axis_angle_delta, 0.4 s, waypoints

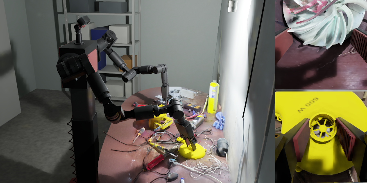R 686 -336 39, 32 32 -89, 67 -74 -2, 37. L 533 233 10, 8 -1 -100, -18 -98 0, 81. Camera 516 -1773 904, -10 93 -34, 99 11 0

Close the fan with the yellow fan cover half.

right position: -0.3 0.4 2.7; rotation: -0.61 -0.79 -0.01 8.9; gripper: 2.7
left position: -3.2 0.7 0.3; rotation: 0.20 -0.92 0.33 0.9; gripper: 7.1
